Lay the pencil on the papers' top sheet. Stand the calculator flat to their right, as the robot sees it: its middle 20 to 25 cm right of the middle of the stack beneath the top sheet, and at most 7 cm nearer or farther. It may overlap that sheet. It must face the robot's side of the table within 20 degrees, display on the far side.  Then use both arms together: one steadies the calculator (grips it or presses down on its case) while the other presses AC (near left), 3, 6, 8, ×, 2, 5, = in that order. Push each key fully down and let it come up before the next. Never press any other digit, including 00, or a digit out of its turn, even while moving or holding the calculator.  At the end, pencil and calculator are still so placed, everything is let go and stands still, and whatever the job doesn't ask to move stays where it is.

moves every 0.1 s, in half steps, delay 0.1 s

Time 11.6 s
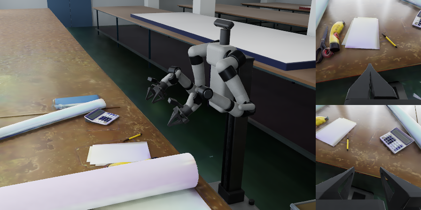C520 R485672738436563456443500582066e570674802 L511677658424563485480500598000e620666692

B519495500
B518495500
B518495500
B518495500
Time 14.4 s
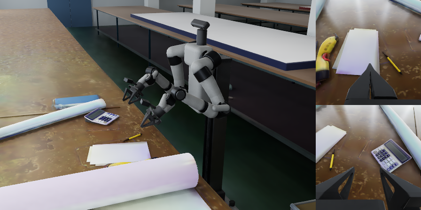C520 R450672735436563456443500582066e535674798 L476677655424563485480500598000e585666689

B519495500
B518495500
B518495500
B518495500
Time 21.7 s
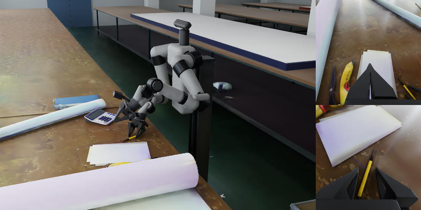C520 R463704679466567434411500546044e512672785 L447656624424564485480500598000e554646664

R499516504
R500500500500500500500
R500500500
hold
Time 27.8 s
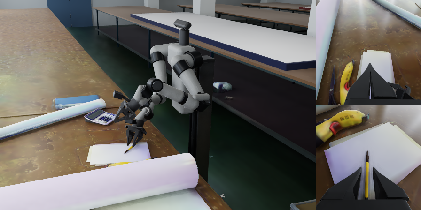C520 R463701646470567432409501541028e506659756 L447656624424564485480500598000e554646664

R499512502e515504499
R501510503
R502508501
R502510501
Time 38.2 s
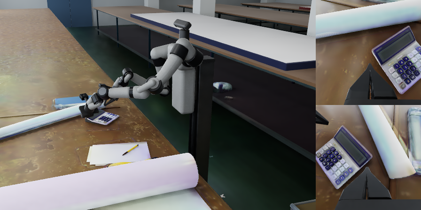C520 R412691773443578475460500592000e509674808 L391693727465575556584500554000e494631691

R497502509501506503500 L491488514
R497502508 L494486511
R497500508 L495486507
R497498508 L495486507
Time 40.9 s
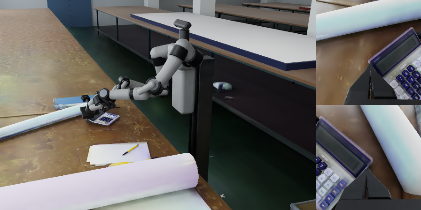C520 R408702768442580483466496594000e508674802 L391697730462575553583504555000e495634692

R511484426494484500500 L541514472504490495500
R512482424491482501500 L543514468504490495500
R512484422492482499500 L545516467504490495500
R511484421494484500500 L544516465504488495500
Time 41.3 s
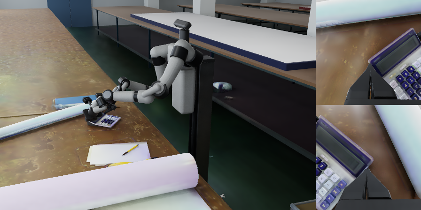C520 R410702759444580479459496591000e507674800 L396697720457575550578504562000e502637684

R511482419493484502500 L544514465506488496500
R514482418491484501500 L546514465506488494500
R511482419491484501500 L545514467506488494500
R512482417491484501500 L545516467506488496500
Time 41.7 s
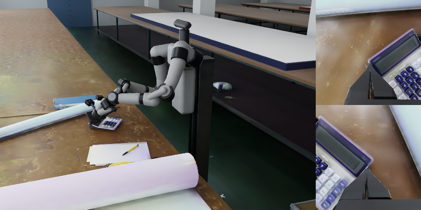C520 R412702749446580475453496588000e505673798 L401697709452575545571504570000e510638677

R512480417491484501500 L546516465506488496500
R513480420491484501500 L548522460505488493500
R515482421493486502500 L548524453503486492500
R514488431496488501500 L546522440500482494500
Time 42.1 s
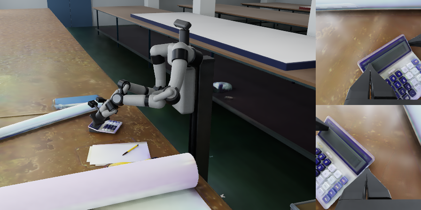C520 R414701736448579468446498584000e503672794 L407696703448573545567502574000e517640672

R512490434496490501500 L545518433498482493500
R510490440497492501500e498492463 L545518437500482494500
R513490439500492500500e499492461 L543514437499482496500
R519490433496488499500 L543516437499482496500
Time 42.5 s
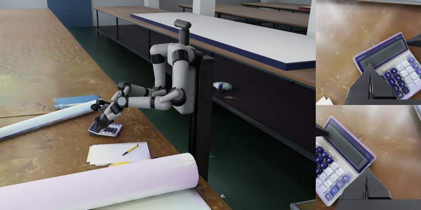C520 R416701725449579466442497581000e502671788 L413697691444573539559501581000e525640668

R520494435497486497500 L543516437498482495500
R513492439498484499500 L543514439498484495500
R513490437497484501500 L544512441499484496500
R515488438496484501500 L543512443499484496500
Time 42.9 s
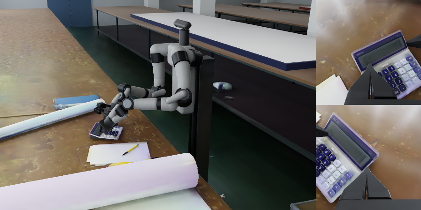C520 R419701713453579462435498576000e500670784 L419697680441573533550501587000e532640664

R511490457496488499500 L532514462499488496500
R508490465498490499500 L529514472499490496500
R511492463498490499500e498492482 L526510473501492496500
R513492462498490499500e500492481 L526510469499492496500
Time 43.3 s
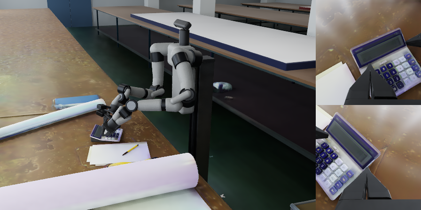C520 R421701705456579459430498571000e497668781 L424698672439573529543500590000e537639663

R512492466496492499500 L524510474499492496500
R511494474496494499500 L519508483499494497500
R510496478496494499500 L519508483499494497500
R508494477498494499500 L519508483499494496500
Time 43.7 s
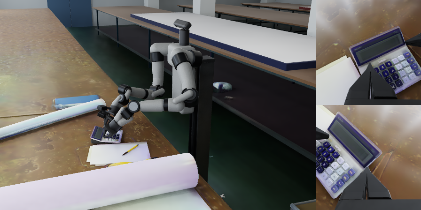C520 R422701702456579457428499570000e497667779 L426698669438574527541501591000e539639662

R510494476499492497500 L517508483499494496500
R510492476498492499500 L517506483501494498500
R507492479498494499500 L518508485501494498500
R508492484 L516510491
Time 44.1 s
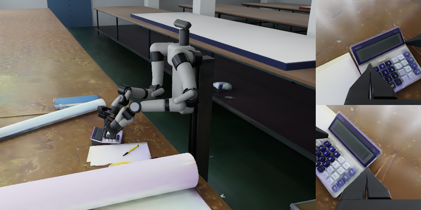C520 R422701699458579456427498568000e497667778 L427698666438574526538500592000e540639661

R506492489 L511510498
R505492491 L510506497
R506492489 L510508497
R505492491 L508506496
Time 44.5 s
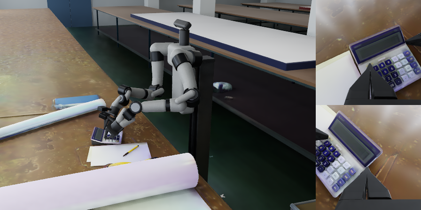C520 R423701699458579456426498568000e496667777 L428698666437574525538500593000e541639661

R505494493 L505504498
R502494494 L504502499
R501496496
hold
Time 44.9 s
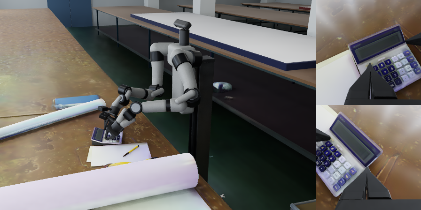C520 R423700698458579455426499567000e496666777 L429699665438574525537500593000e542639661

hold
hold
R493492519 L508492482
R488486536 L512486464
R484486545 L514484458
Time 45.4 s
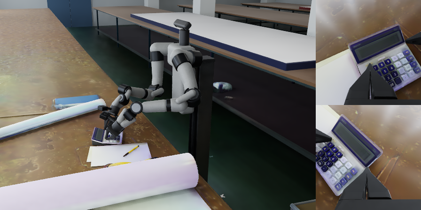C520 R423699698459578453425500566000e496666778 L430698664438574525537500593000e542638661

R490500535 L505486474
R495480526 L503466486
R495452526 L501440485
R492458518 L499446485
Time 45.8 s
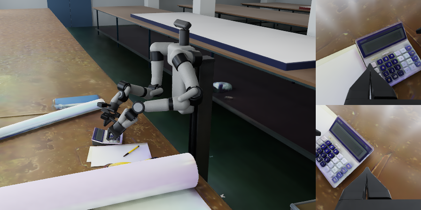C520 R422695703459579454425500566000e495667781 L432696659438575525536499593000e544635659

R494486513 L496472492
R500510513 L495490502
R500512513 L497492503
R500510511 L497490503
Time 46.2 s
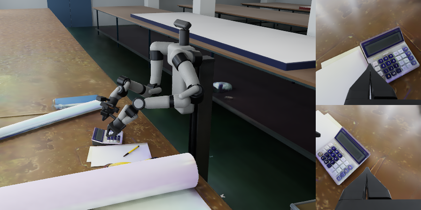C520 R420688703457577453425499566000e493666781 L432691657438574524537500593000e545633657

R500510511 L497492503
R501508509 L497492503
R500504506 L497494503
R501502504 L497494501
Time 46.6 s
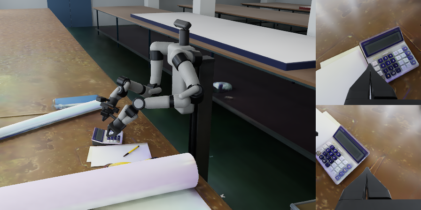C520 R420689704458578454425499566000e493666782 L432691657438575525537500593000e545633657

L498494499
L498494499
L498496499
L498496499
hold
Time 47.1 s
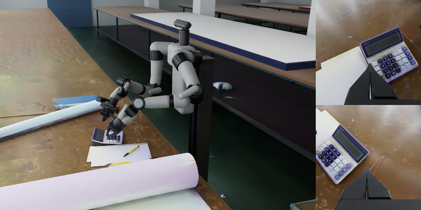C520 R420690705458578454425499566000e493666781 L432691657438574525537500593000e544633657

hold
R493500495500508500500 L476492490498508499500
R486500491500512500500 L456490480498514499500
R486498487498512499500 L448482480499514502500
R486488487497510503500 L460484494501512504500
R486492491499510504500 L469496498501510503500
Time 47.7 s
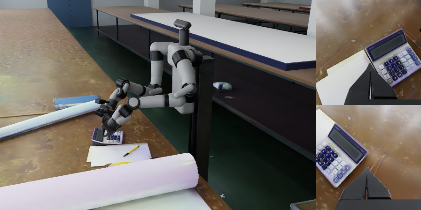C520 R419692704457579457430500571000e494666778 L425688653441575529545500589000e537631658

R489496490499508504500 L475508498502510501500
R487494494499508504500 L477510498500510500500
R487492494499506504500 L478506501499508502500
R489492494499506504500 L480502502501508503500
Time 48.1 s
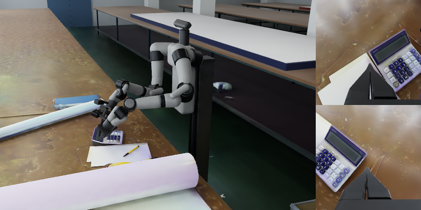C520 R418693703455579459432500574000e496666775 L421690651443576532549500587000e532631660

R489492494499506504500 L482506502501508503500
R489494494499506504500 L485506501499506502500
R489494494499506504500 L484506503499506502500
R491492495 L488504504500506500500
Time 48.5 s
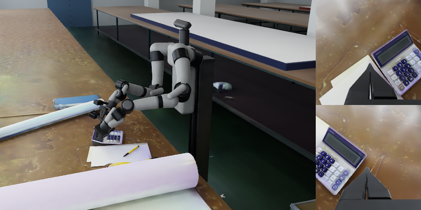C520 R417693703454579460435500576000e496665773 L419691650444575535552500585000e528632661

R491490497 L494502504
R491490497 L495500507
R492488497 L498502506
R494490498 L498502506
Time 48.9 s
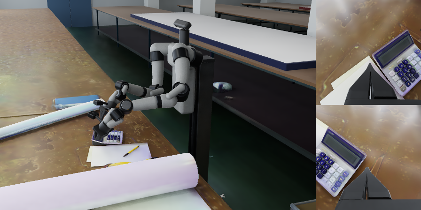C520 R416693702453579461436499577000e497665772 L418691650444575535553499585000e527632662

R496492499 L499502504
R499494497
R498494499
R498496499
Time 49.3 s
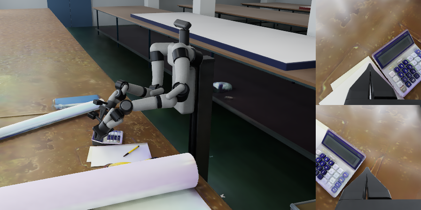C520 R416693702452579461436499577000e497665772 L417692651444575536554500584000e526632662

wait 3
R502522494500498500500 L498522506
R504544489500496500500 L495544509
R510550484 L498544518
R508538482 L501536528
R505520480 L501520522
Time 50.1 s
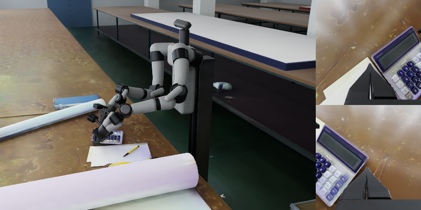C520 R416699699452578460435499576000e497665772 L417698653445575536554500584000e525634664

R503502480 L500508519
R500496483 L499498516
R501496484e508492477 L500500517
R507496481e510492478 L508502520
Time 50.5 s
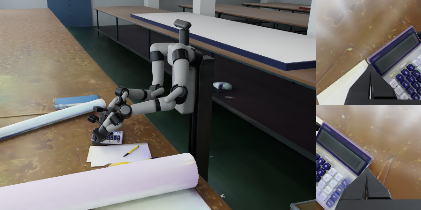C520 R416701697451579462436497576000e497664769 L416699656444575535554501584000e525636664

R512492479495496496500 L511502523
R516494478495494496500 L515502529504496499500
R518492479495494496500 L517502536504494499500
R523492483495492496500 L524506540506492500500
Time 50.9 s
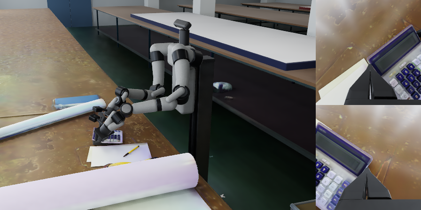C520 R415701697450579463437496577000e498664768 L418698656443576531551504586000e528636663

R527494484495492496500 L527504543509492499500
R532498486496490494500 L530504547509492499500
R534498487494490494500 L530504547509492499500
R531498483493490495500 L521504543508496501500
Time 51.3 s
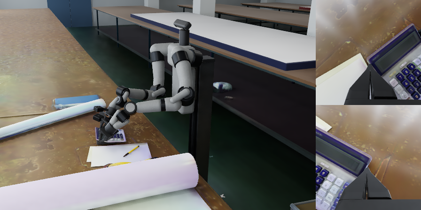C520 R417701699450579464436495577000e499665769 L423699658440576525543504590000e534637662

R530498481493490495500 L518504538509498499500
R531496479494488494500 L518504538509496499500
R531498479494488494500 L518504538509496499500
R529498478494490494500e511502500 L518504538509498499500
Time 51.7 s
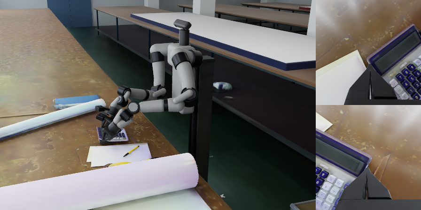C520 R418701700451579463435494576000e500666771 L426699660439576521538505592000e538639661

R528498476492490493500e510500497 L513504534509500499500
R529496478492492493500 L513504536509500499500
R529494478494492494500 L515504537509498499500
R529496478494490494500 L517504538509498499500
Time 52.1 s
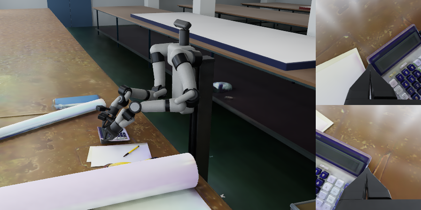C520 R419701701451579463434495575000e501667771 L428699660438576519535505594000e541639661

R525498477494490494500 L511504536511502500500
R524496474494492494500 L507504534511504500500
R522496474493492495500 L505504534509504499500
R521494476493492495500 L505504534509504499500
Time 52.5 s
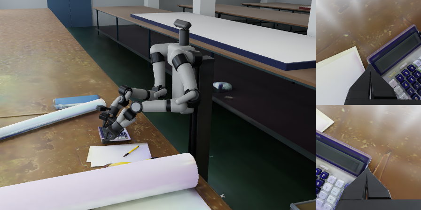C520 R420701701452579462434495575000e501667773 L429699661437576518533505594000e542640661

R522496474493492495500 L505502534509504499500
R522498474494492494500 L506502532509504499500
R522496474493492495500 L505504534509504499500
R521494476493492495500 L503504533509504499500
R521494476493492495500 L503502533509504499500
R514492503493492495500 L511500504509504499500
R506488532494492494500 L521496476509504499500
R500488538496494494500 L521496463506502500500
R502482524 L523480470
R507472511 L527466490
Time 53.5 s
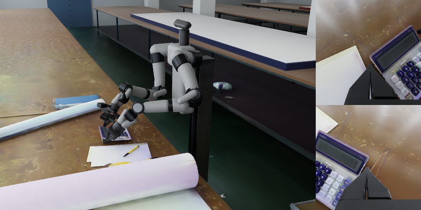C520 R420698705454578458431499573000e501669777 L431697659437574524536501593000e544638660

R518462491491488497500 L541464510504496495500
R528464480482478498500 L555474513505492493500
R534490482480474495500 L567494519503490491500
R538506477480474495500 L571508527504490489500
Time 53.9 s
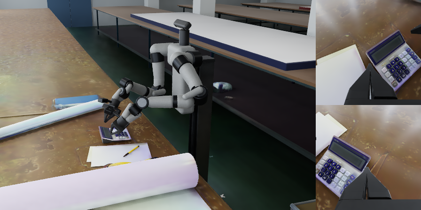C520 R423691704459575448425506566000e500669781 L438689662437573525534497594000e551635658

R536518476478474497500 L570516531506492489500
R533526480478474497500 L565518531506492489500
R525528494489484494500 L544516520503496491500
R514526503491488495500 L537518521501496492500
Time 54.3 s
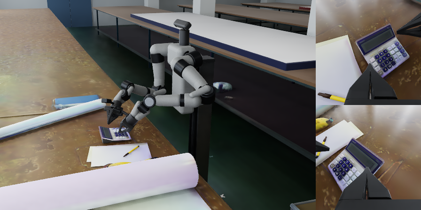C520 R428692698469566431415514551000e500670789 L448691668439575525529491595000e560634658

R512522496487484495500 L534514523502494494500
R513530500489482496500 L537518528503496492500
R513526505495490496500 L527518514501498492500e510490497
R510518501499496496500 L513512511502496494500e501490496
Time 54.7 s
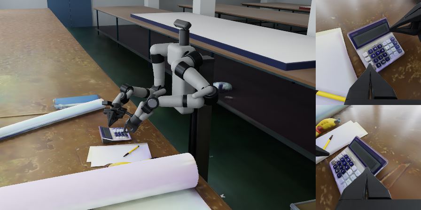C520 R429696698477560424411518542000e501671793 L454694673441576526526488596000e563635658

R509516499 L511512512502494494500
R507516498 L506508515501494496500
R506510500 L504502508
R507512505 L504498508
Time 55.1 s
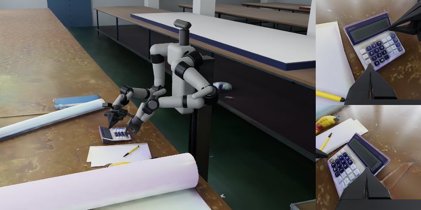C520 R430698698477560424411518541000e501671793 L455696674442577525523487596000e563635659

R508514507 L504498501
R509520510 L504500499
R509522510 L504500499
R509520510 Le498484493
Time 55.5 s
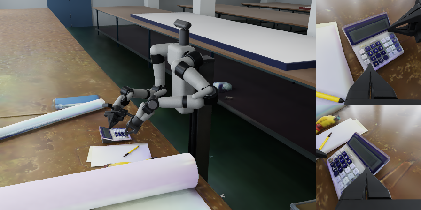C520 R430699698477559423411518541000e502671794 L455696675442577525523487596000e563635659

R509520510 Le498484493
R509520510
R509520510 L497494497
R509520510 L497496497
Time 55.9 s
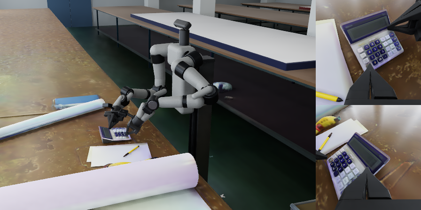C520 R429699698477559423411518541000e502671794 L456697675443578525522486596000e563634658

R509520510 L499496497
R509520510
R509520510
R509520510
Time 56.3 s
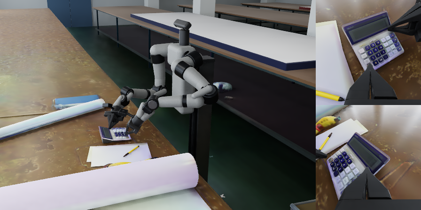C520 R429699698477559423411518541000e502671794 L456696675442578524522487597000e563634658

R509520510
R510520508 L501506503
R509520510 L502514505
R509520510 L502516505
R509520510 L500516500
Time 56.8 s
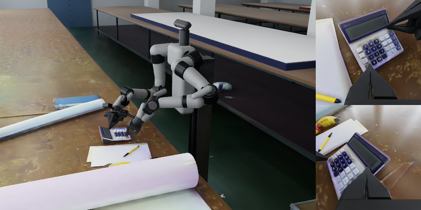C520 R429699698477559423411518541000e502671794 L456698676443578525523486596000e563634658

R509520510 L502516501
R509520510 L504512501
R509520510 L503510499e501492498
R509520510 L507512498e501490496
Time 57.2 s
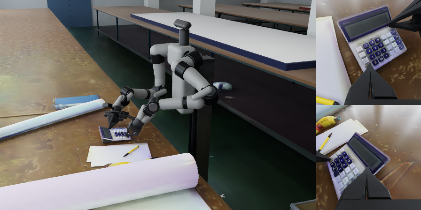C520 R429699698477559423411518541000e502671794 L456700676442578524523487596000e563635659

R510520508 L511516498
R510520508 L513518494
R510518508 L515518495
R511516506 L513518494
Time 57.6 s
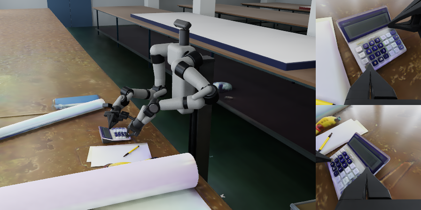C520 R429699698477559422410518541000e502671794 L456700676440576525523487596000e563634658

R509516505 L515518495
R509516505 L513516494
R511516506 L513516494
R509516505 L513516494
R509516505 L513516494
R509516505 L513516494
R509516505 L513516494
R511516506 L505480498
R511518506 L497444501
R511516506 L479452524
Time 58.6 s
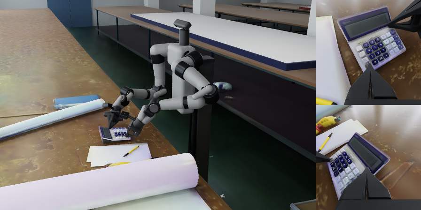C520 R429699698477558422410518541000e502671794 L457697676442577525521485596000e563634658

R509516505 L462476548
R509518505 L471494541
R509516505 L468498537
R509516505 L460506541
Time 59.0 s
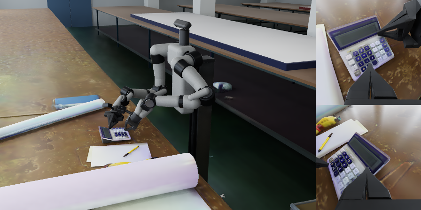C520 R429699698477558422410518541000e502671794 L452695684442578525523485596000e559637659

R509516505 L470506543
R511518506 L483502513
R511518506 L493508491
R509516505 L501518492
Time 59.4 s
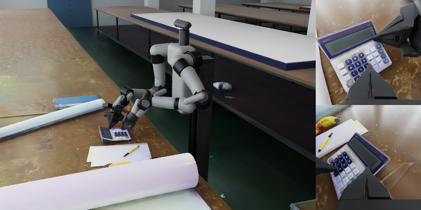C520 R429699698477558422410518540000e502671794 L448697689442577525523486596000e555642662

R511516506 L504520501
R509516505 L504518499
R509518505 L512522502
R509516505 L515520501
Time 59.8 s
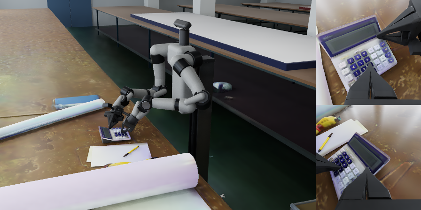C520 R429699698477558422410518540000e502671794 L448699688441577523522488597000e555642662

R511518506 L515522501
R511516506 L504482506
R511516506 L495444509
R511516506 L475458500
